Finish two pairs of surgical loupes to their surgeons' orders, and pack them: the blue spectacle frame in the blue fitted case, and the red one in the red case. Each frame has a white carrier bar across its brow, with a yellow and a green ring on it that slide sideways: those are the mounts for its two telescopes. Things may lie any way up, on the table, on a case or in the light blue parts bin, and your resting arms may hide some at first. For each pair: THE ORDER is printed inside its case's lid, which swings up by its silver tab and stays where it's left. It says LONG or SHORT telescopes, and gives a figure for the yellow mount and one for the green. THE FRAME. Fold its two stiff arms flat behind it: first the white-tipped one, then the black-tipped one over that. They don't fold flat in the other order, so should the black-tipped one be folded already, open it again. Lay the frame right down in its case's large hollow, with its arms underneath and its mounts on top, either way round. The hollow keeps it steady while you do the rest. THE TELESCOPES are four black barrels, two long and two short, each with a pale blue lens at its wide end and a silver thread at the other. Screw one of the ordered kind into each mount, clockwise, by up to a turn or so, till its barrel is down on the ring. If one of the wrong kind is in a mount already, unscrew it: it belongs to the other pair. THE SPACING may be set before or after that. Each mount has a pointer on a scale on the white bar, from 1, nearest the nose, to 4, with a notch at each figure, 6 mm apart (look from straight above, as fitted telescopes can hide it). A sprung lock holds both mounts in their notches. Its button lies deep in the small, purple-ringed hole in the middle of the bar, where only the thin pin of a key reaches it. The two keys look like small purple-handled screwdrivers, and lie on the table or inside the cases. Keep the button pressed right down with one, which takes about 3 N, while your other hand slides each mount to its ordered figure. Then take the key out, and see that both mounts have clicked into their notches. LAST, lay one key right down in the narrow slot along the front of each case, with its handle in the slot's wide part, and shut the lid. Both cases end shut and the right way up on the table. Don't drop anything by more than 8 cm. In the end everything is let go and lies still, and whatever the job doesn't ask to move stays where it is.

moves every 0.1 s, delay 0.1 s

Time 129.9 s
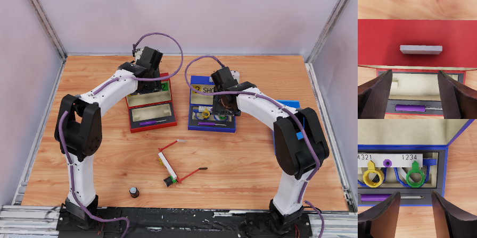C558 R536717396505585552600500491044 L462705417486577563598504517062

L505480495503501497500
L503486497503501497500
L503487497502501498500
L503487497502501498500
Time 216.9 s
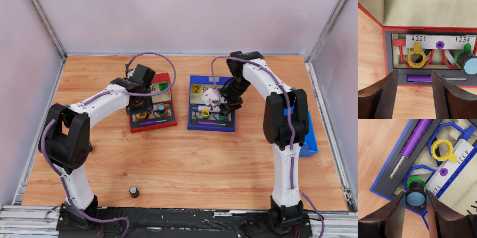C558 R535718398457589484452492587029 L457716399490586551598501518045

R500503501500501500483
R500503501500501500483
R500508501
R500510501
R500512504501500500490
R499514505502500500490
R500514502501500500490
R501515499499501499490
R501514500
R501514500
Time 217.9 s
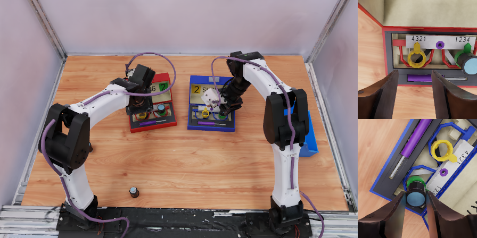C558 R535718398457589484452492587029 L457716399490586551598501518045

R501514505501503497490
R501514510503507494490
R500514511503510491490
R500513511503512489490
R500512510503513488490
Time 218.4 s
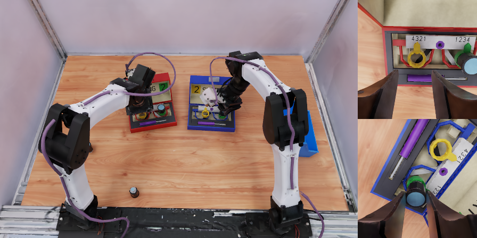C558 R534718398460590486457494590029 L457716399490586551598501518045

R501512509502514488490
R501511511503517490490
R501510512503519492490
R501509512503523495490
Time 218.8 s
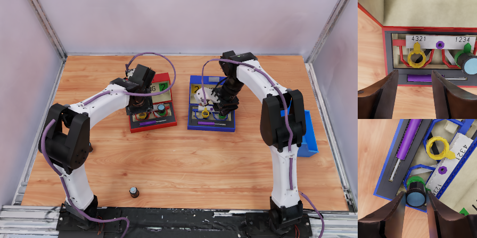C558 R534719399466594491470499595029 L457716399490586551598501518045

R500508512503526497490
R502508512503529498490
R503508513504531498490
R503508512504531499490
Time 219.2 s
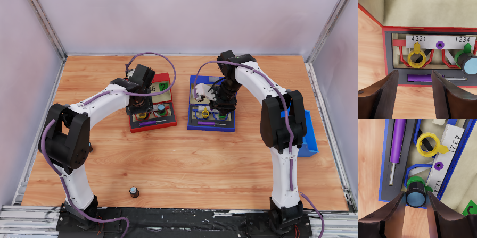C558 R533719399466594499494499600029 L457716399490586551598501518045

R503508512504532499490
R503507512504532499490
R503507512503533499490
R504507512503533499490
